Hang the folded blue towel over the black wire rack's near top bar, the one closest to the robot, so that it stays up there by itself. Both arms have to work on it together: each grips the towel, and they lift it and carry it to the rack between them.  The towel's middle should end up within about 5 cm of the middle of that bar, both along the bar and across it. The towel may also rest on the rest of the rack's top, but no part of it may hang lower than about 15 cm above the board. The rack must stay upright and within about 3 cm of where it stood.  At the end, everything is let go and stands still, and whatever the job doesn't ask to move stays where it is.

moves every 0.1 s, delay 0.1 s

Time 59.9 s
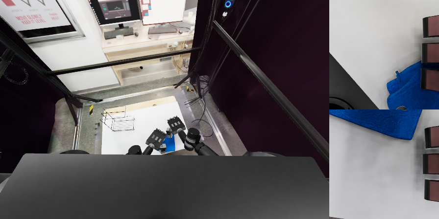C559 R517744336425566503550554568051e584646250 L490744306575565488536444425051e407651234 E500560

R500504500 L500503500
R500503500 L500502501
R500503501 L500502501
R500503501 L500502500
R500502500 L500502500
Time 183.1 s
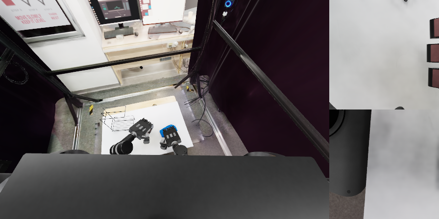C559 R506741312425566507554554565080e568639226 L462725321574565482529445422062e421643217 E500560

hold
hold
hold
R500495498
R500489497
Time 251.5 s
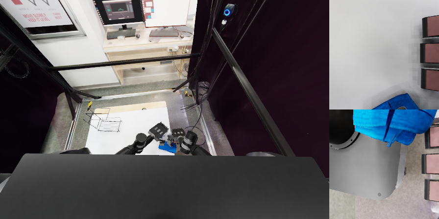C560 R517759313425566503564571531051e570642247 L488754322571565472519444419051e413648251 E500560

R500500497
R501500498
R501501498
R500501498
R500500498
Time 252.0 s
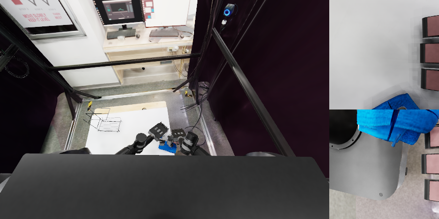C560 R517759311425566503564571530051e570642245 L488754322571565472519444419051e413648251 E500560

R500500497
R500501497
R500501498e506504499
R500501498e507505499
R501500499
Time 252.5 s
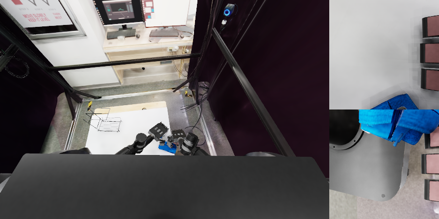C560 R517759310425566503564571530051e572643244 L488754322571565472519444419051e413648251 E500560

R501500498
hold
hold
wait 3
R500497500 L502500499501501500500
R499493501 L504500498501502501500
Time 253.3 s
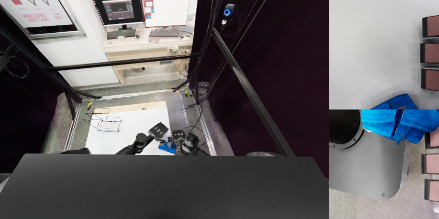C560 R517759309425566503564571531051e573644243 L489754322571565472519444419051e413648251 E500560

R499491500503500500500 L504501498500504501500
R499491498506499500500 L505501497499504499500
R499491496509498499500 L503500498500503500500
R500491496511498498500 L501500498501503501500
R500496496506498498500e509506492 L501501498
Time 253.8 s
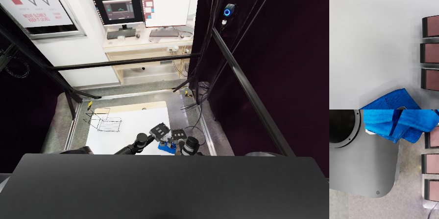C560 R517753309426566510564566539051e574645235 L490754321568565468514445418051e413648252 E500560

R499496496505498499500e510506495 L500501498
R500493498508498499500 L500500498
R500495496507498498500 L500500497
R499496495507499499500 L500501497
R499496495507499500500 L500501497
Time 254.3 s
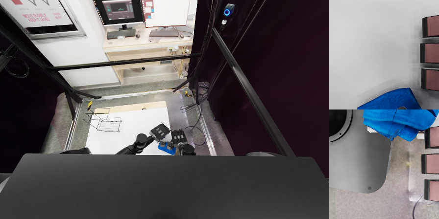C560 R517750307427566517564559549051e578647230 L490754320568566467513445418051e413648250 E500560

R500496495506498499500 L499500497
R500498497504499499500 L499501497
R499499498 L499501496
R499499498 L499500496
R499499499e506503503 L499501495
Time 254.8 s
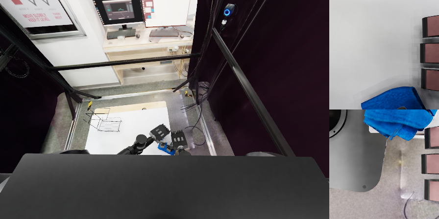C560 R516749306427565520564555554051e579648227 L490754318568566467513445417051e413648248 E500560

R500499499e506503504 L499501496
L499501497
L499500497
L499500497
L499501497
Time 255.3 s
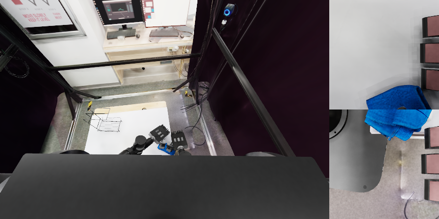C560 R516748305427565521564555554051e581648228 L489754317568566467513445418051e413649246 E500560

L499501498
L499501498
L499500497
L500500498
Re505502504 L500501498
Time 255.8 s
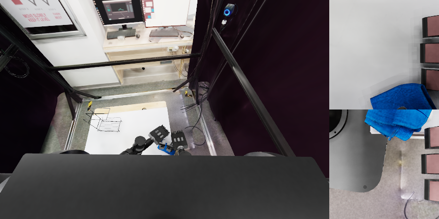C560 R516748305427565521564555554051e581648228 L489754315568566467513445418051e413649244 E500560

Re505503505 L499501498
L499500498
L500500497
L500501497
L499501498
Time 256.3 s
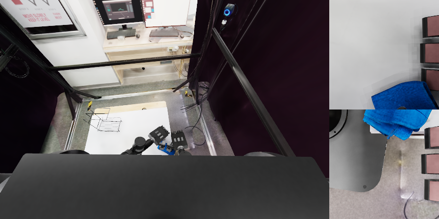C560 R516748305427565521564555554051e582649228 L489754314568565467513445418051e413649242 E500560

hold
hold
hold
hold
hold
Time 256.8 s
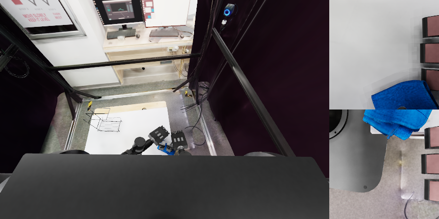C560 R516748305427565520564555554051e582649229 L489754314568565467513445418051e413649242 E500560

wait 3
L500500497499500499500
R500500500501500499500 L499499495
R501500500 L498498495
L499497495
L500495497
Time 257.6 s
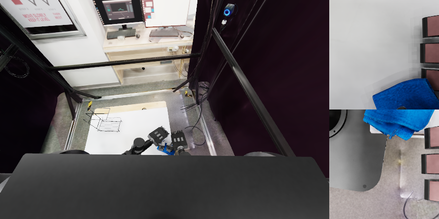C560 R516748305428566521565554554051e582649229 L488753312568565467513444418051e414649239 E500560

L500494498
R502501501 L500497498
R503503503 L501499499
R502507503
R501509502
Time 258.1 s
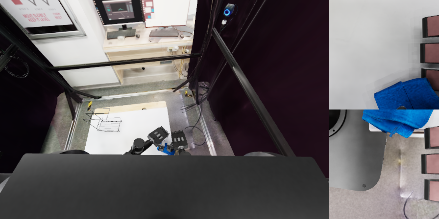C560 R517749306428566521565554554051e582649229 L488751311569565467513444418051e417648235 E500560

R501506501
R500505499
R499507497
R499506498
R498503497
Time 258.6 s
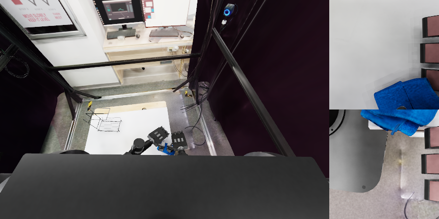C560 R517753305428566521565554554051e580648232 L488751311569565467513444418051e417648235 E500560

R498502496
R498502496
R498501496
R499501497
R499501497
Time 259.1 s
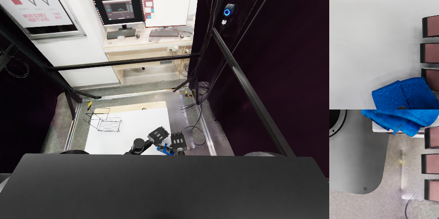C560 R516754303428566521565554554051e578648232 L488751311569565467513444418051e417648235 E500560

R499500497
R499500497e495498494
R499500497e495498494
R499501496
R499501498
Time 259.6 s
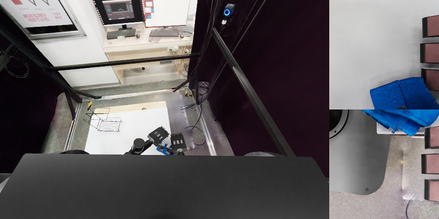C560 R515754302428566521565554554051e577647230 L488751311569565467513444418051e417648235 E500560

R499500498
hold
R500500499
R499501498
R499501498
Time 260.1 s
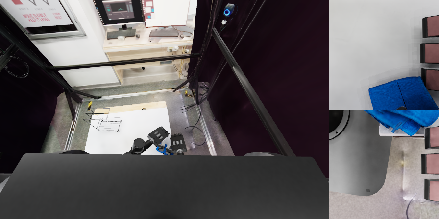C560 R515754301428566521565554554051e576647229 L488751311569565467513444418051e417648235 E500560

R499500498
hold
R499500498
hold
R499500499 Le495503502
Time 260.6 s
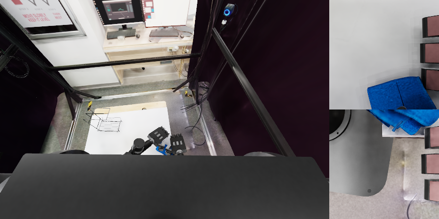C560 R515754300428566521565554554051e576647229 L488751311569565467513444418051e417648235 E500560

R499500498 Le495503502
L498501501
hold
hold
hold
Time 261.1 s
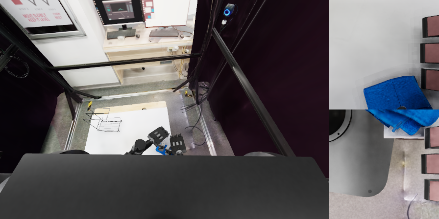C560 R514754299428566521565554554051e576647229 L488751311569564467513444418051e416648235 E500560

hold
hold
hold
hold
hold
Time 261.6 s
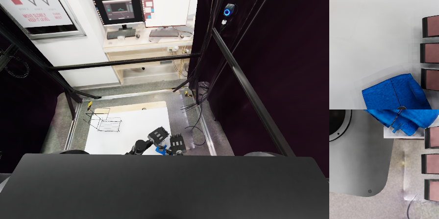C560 R514754299428566521565554554051e576647229 L488751311569565467513444418051e416648235 E500560

hold
hold
hold
hold
hold
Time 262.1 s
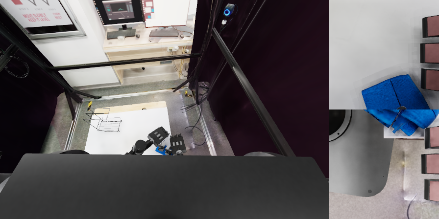C560 R514754299428566521565554554051e576647228 L488751311569565467513444418051e416648235 E500560

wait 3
R500497503 L499495503
R500493505499500501500 L497489505500499500500
R500486503497501501500 L490486504500495500500
R501481501496502500500 L484485503500493500500
R499484500496502501510 L484491500500494500500
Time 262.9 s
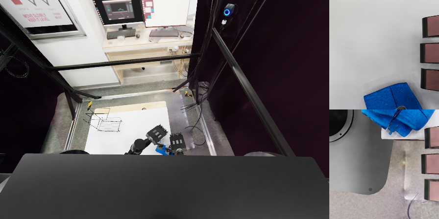C560 R514749301428567519565555553051e578647226 L485746314570565470517445418051e420646230 E500560

R499490496496502501510 L487496498500496500500
R499491496497502501500 L487497498500497500500
R499491496497502501500e505502496 L487497499500497500500
R499491496496502501500e506502498 L487497499499496500500
R499494499 L491499499
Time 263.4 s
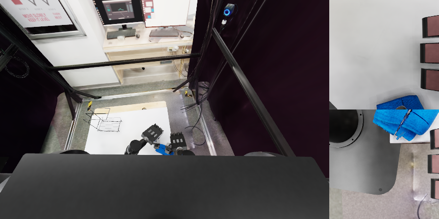C560 R514743298428567517566559547060e579647221 L477743314572565475523445420051e421645223 E500560

R499496497498500501512 L492500499500498500500e494502495
R499495495498500501512 L488500499500496500500e493502493
R499495495498500501500 L486500498500496501500
R499495495497500500500 L486500498500497500500
R499495495 L487500499500496500500
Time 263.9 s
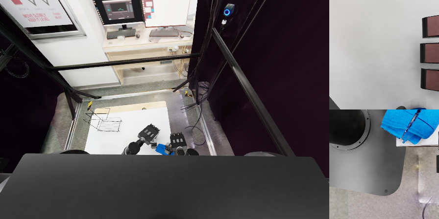C560 R513740296427567514565562544072e580647219 L471742313573565480528444422051e420644219 E500560

R498495496498500501500e506503502 L489500499500497500500
R499495495497500501511e508504504 L490500498500497500500
R499494495498500500511 L487501498500496500500
R498494494498500500500 L488501497500496500500
R498494495497500501500 L488501498500497500500
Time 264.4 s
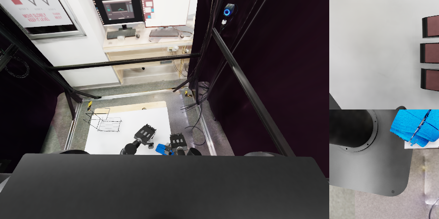C560 R513737293427567511565564541083e582648219 L464742313575565485533445424051e419644216 E500560

R499495495 L490501498500497500500
R500497498 L494501499
R499497497498500500512e505503505 L496500499500499500500
R499495495497500500512e506503505 L496500499500498500500
R498494496498499501500 L496501499
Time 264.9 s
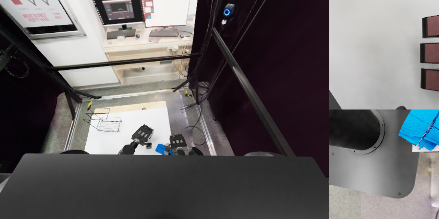C560 R512734291426567508565566538093e583648218 L460742312575565489537445425051e418644214 E500560

R499495496498500501500 L497501499499499500500
R499496496498500500500 L497501499500498500500
R499496497 L498500499e496501497
R499497498499500501500 L498500499
R499498497498500501511e504503505
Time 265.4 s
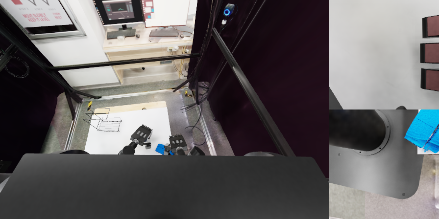C560 R511731289426567505564568537095e584648218 L458742312575565491539445426051e418644213 E500560

R500498497498500500511e504503506
R500497499
R499497499
R499498498
R499498498499500500500
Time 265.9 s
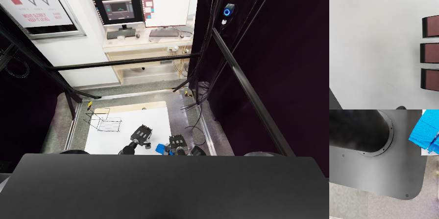C560 R511730287426567504564569535105e585648219 L458742312575565491539445426051e417644213 E500560

R500499499e503502506
R500499499499500501500e505503506
R500498499
hold
R500499499499500500500
